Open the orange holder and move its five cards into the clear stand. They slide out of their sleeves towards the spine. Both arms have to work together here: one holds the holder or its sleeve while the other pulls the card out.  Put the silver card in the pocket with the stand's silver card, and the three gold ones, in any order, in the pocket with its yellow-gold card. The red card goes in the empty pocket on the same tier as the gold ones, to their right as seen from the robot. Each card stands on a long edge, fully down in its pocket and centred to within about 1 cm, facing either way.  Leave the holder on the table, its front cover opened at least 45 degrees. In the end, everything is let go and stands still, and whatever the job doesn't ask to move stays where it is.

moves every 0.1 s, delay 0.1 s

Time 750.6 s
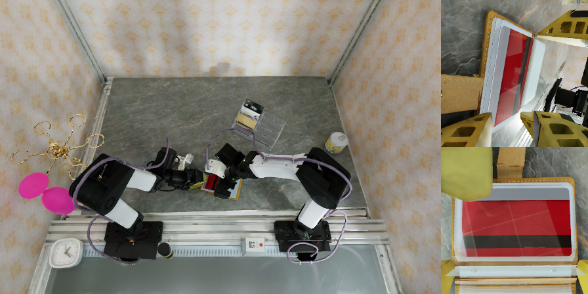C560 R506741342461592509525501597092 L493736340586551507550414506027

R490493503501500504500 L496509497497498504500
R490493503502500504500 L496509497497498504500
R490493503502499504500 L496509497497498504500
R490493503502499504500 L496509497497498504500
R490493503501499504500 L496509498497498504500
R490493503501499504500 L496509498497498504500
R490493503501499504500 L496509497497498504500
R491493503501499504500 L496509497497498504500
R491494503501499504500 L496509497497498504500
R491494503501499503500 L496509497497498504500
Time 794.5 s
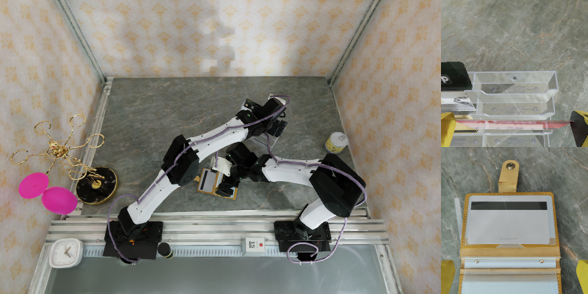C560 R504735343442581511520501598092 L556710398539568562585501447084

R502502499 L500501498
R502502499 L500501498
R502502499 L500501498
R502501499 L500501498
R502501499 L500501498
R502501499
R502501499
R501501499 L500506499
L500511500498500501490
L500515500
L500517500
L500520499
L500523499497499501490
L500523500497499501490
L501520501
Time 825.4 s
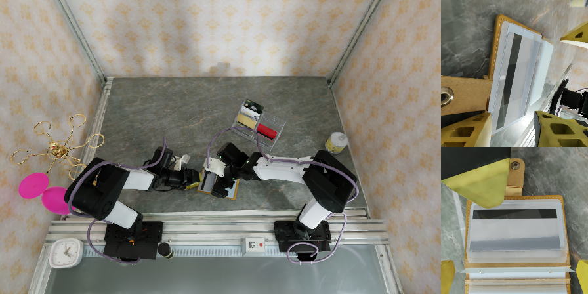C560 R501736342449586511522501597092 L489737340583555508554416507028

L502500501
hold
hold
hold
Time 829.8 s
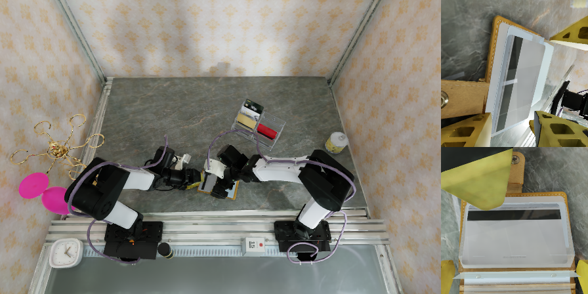C560 R501739342449585511523501597092 L490737340583556508555417507028

R498498499
R499499500
R500499501 L499502499
R501499502 L499502499
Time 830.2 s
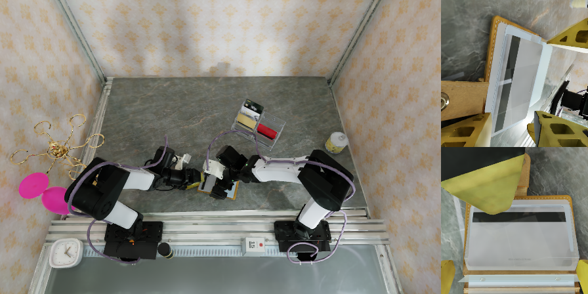C560 R500739342449585511522501598092 L490737340583556508555417507028

R501499502 L499502499
R501499502 L499502499
R502499502500501500488 L499502499
R502499502500501500488 L499502499
R502500502500501500492 L499502499
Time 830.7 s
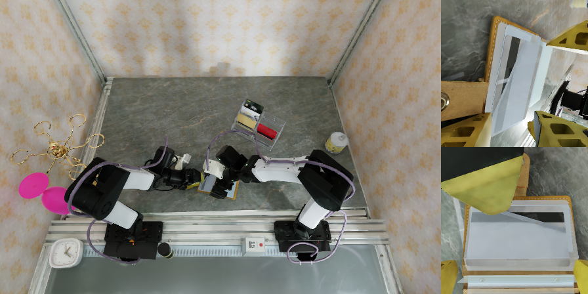C560 R500739342449585511522501597085 L490737340583555508555417507028

L499502499
L499502499
L499502499
L499502499
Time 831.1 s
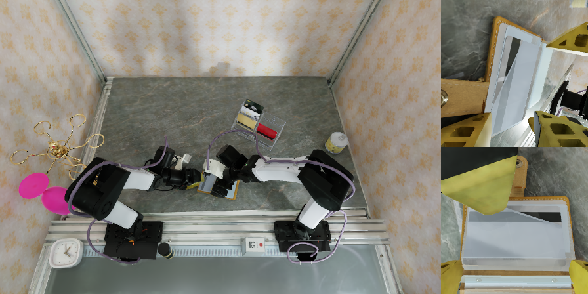C560 R500739342449585511523501597080 L490737340583555508555417507028

L499501499
L499501499
L499501499
L499501499
L499501499
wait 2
L499501499
hold
L499501499
R501500499500500500512 L499501499
R501500500500500500512 L500501498
R501500500500500500508 L500501498
R502501501 L500501499
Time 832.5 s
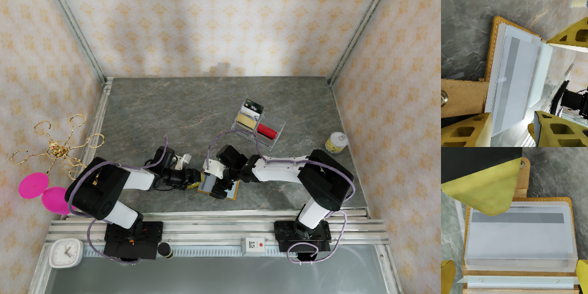C560 R500739342448585510522502598092 L490737340583555508555417507028

R502501501 L499501499
R502501501
R502500501
R502500501
R503498501502500501500
R505496500502500502500
R506493499502500504500 L501500499
R505489500502499506500 L502500499
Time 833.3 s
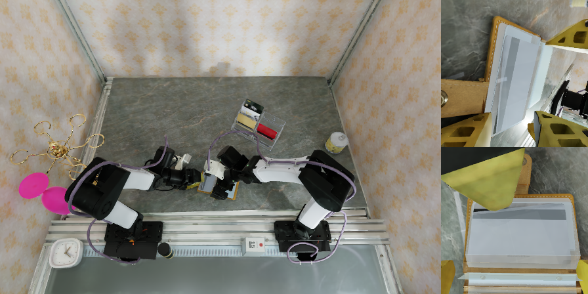C560 R501739341448585510522502598092 L490737340583555508555417506028

R502487502503499507500 L502500499
R499489502503499505500 L503500499
R497492501502498503500 L504500498
R497494501502498502500 L504500498
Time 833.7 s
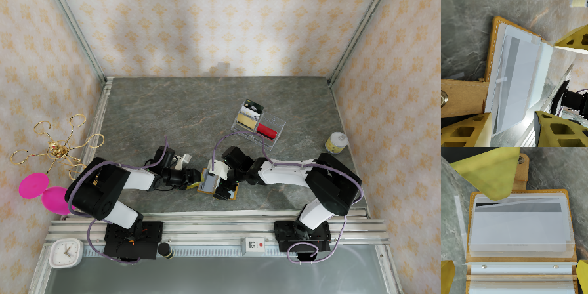C560 R503737341445582511523502597092 L490737340583555508555417506028

R498495501501498502500 L504501498
R498495501502498502500 L504501498
R498495501 L503501498
R498496501 L501503497498499501500
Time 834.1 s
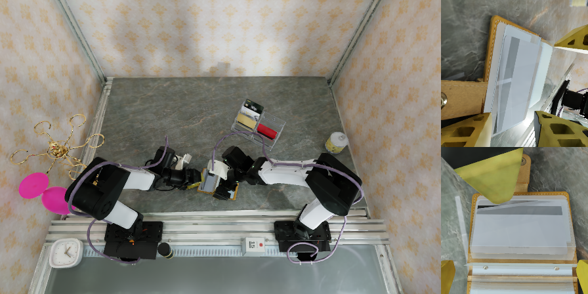C560 R502737341444582511522502598092 L490737340583555508555417506028

R499498501 L499506496497499502500
L499506496497499502500
L500506496497499502500
L500505496497499502500
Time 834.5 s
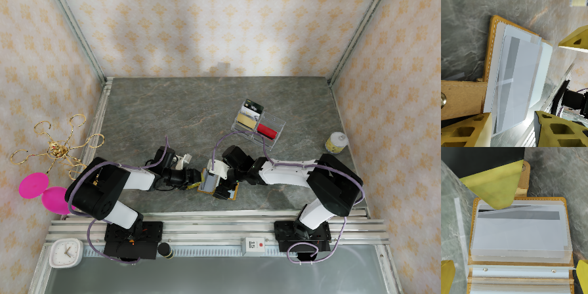C560 R502736341443581512521501598092 L490737340583555508555417506028

L500505496497499502500
L500505496497499502500
L500505497497499502500
L500505497497499502500
L500505497497499502500
L500505497497499502500
L500505496497499502500
L500505497497499502500
L500505497497499502500
L500505496497499502500
R501500500500501502500 L501504497498499501500
R502500500500501504500 L501503498499499500500
R502499500501500506500 L502502499
R499496501501500507500 L502503498
R497494502502500508500 L503503498
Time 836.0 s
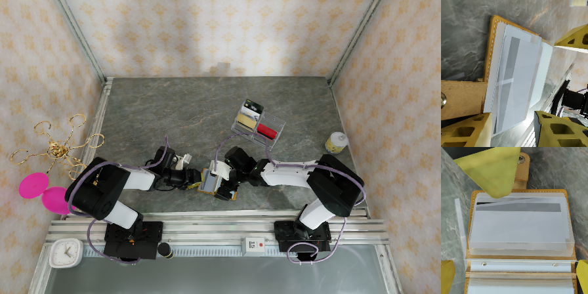C560 R504737341441580512522501598092 L490737340583555508555417506028

R496493503503500509500 L503503498
R496494502502500507500 L503503498
R495493502502500505500 L503503498
R494493502501499504500 L503503498
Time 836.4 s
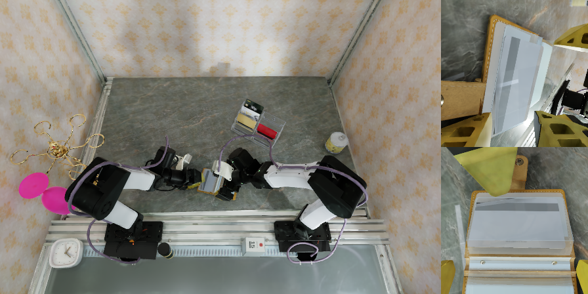C560 R504737341437577513522501598092 L490737340583555508555417506028

R496494501 L502503498
R497495501 L502503498
R498496501 L501503498
R498497501 L500503498
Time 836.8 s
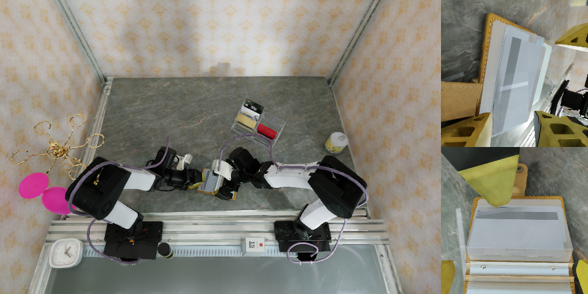C560 R503736341435575513521501598092 L491737340583555508555417506028

R499498501 L499504498
L499503498
L499503499
L499504498
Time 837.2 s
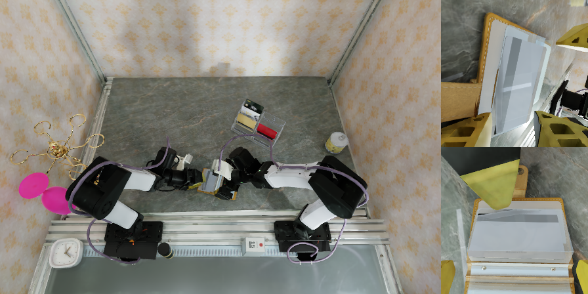C560 R503736341435575513521502598092 L491737340583555508555416506028

L499504498
L499503498
L498504499
L498504499
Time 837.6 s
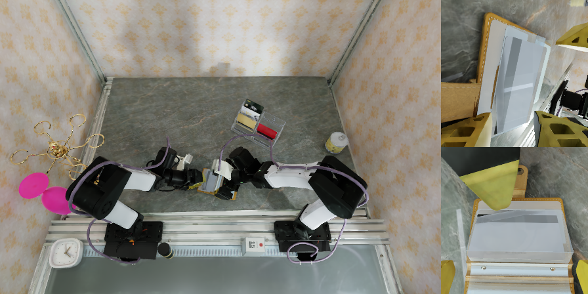C560 R503736341435575513521502598092 L491737340583555508554416506028

L498504499
R499501501500501500500 L498504498
R498502501500502500500 L498504499
R498503501500503500500 L498504499
R498504501501503500500 L498504499
R499505502500504499500 L498504498
R499507501500503499500 L498504498
R500509500499503498500 L498504499
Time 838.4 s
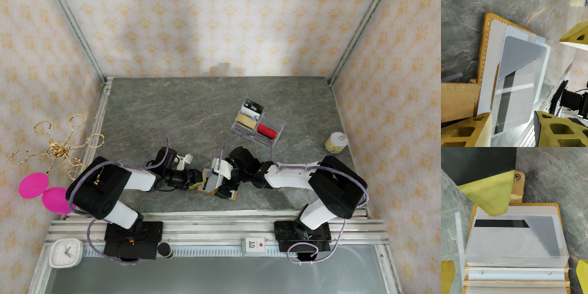C560 R502735342433573514522501598092 L491737340583555508554416506028

R500510500499503498500 L498504499
R500511499499503497500 L498504499
R501511499499502497500 L498504498
R501512498499502497500 L498504498
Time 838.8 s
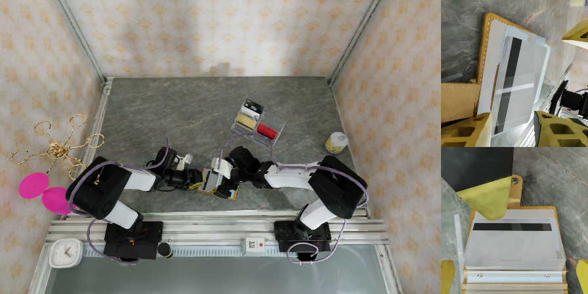C560 R502734343433572515523501597092 L491737340583555508554416506028

R502512498499502497500 L498503499
R502512498499502497500 L498504499
R503512498498502496500 L498504498
R503509498498502497500 L498504499
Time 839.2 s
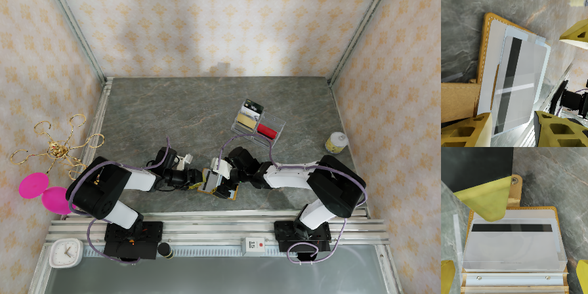C560 R501735343433573516523500597092 L491737340583555508554416506028

R503506498 L498504499
R502503499 L498504499
R502503499 L498504499
R502503499 L498504499
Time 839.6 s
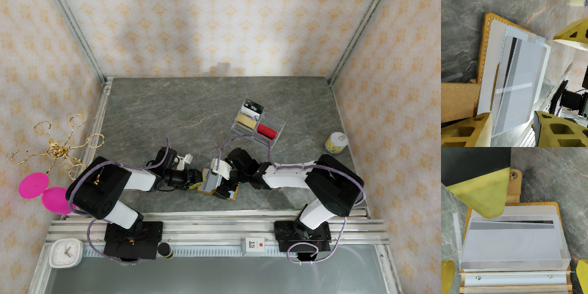C560 R502737343435574516525501597092 L491737340583555508554416506028

R502503499 L498504499
R502503499 L498504499
R502502499 L498504498
R501501499 L498504499
L498504499
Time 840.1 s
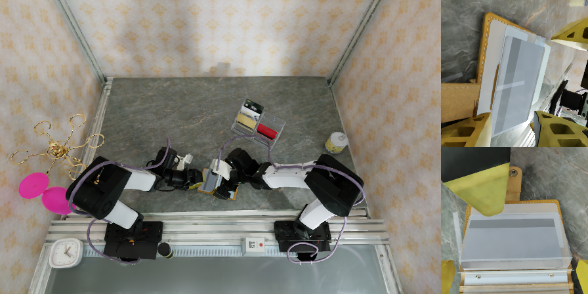C560 R502737342435574516525501597092 L491737340583555508554416506028

L498504499
R501499499 L498504499
R502498499 L498504499
R502498498 L498504499
R502497498 L498504499
R503497498 L498504499
R502497497 L498504499
R502497497 L498504499
R502497496 L498504499
R502497496 L498504499
R502497497 L498504499
R500495498 L498504499
R500495499 L498504499
R499495499 L498504499
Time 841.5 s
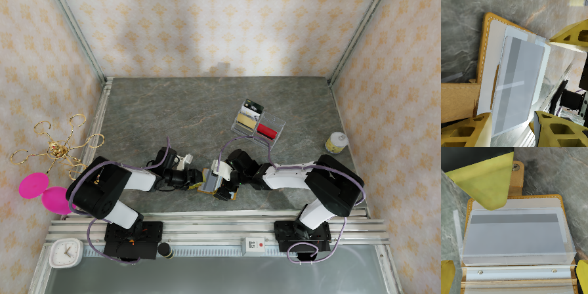C560 R503738341436575516525501597092 L491737340583555508554416506028

R499496500 L498504499
R499497500 L498504499
L498504499
L498504499
